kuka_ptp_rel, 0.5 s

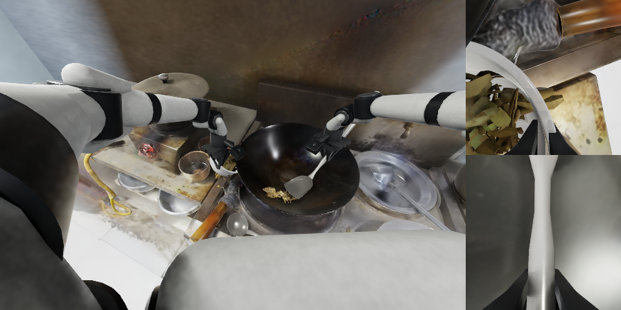R joints -62 44 -73 -65 -14 -15 -72, 506 -304 172, -17 -8 -98, 86 47 -19, 15. L joints -70 23 -85 -64 -1 -10 -77, 483 110 175, -31 6 -95, -70 66 27, 6. Torso joints 689. Base. Camera 65 55 678, 68 0 -73, -3 -100 -3

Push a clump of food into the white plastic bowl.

R: PTP_REL {A1 1.00, A2 3.81, A3 -1.50, A4 -5.14, A5 4.58, A6 4.32, A7 4.67}
R: GRIP(0.0)
L: GRIP(0.0)
SET_base({forward 0.0, left 0.0, turn_left -0.11})
